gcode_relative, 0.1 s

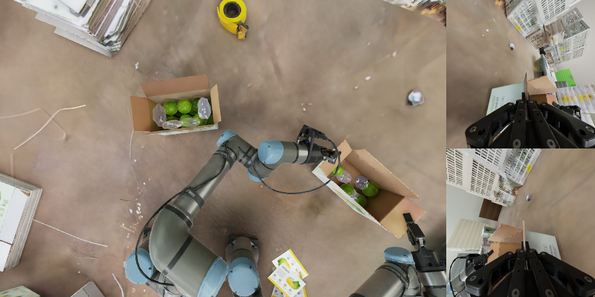R 278 -778 218, 88 16 -46, -35 -43 -83, 3. L 490 -513 218, 5 -89 -45, -35 -44 83, 3. Camera 484 -145 1108, -1 6 -100, 7 -100 -6

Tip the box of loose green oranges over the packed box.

T1 G91 G1 X1.1 Y2.8 Z6.6 A0.2 B-0.1 C0.1 S0.0
T2 G91 G1 X0.2 Y1.9 Z5.6 A0.0 B0.0 C0.0 S0.0
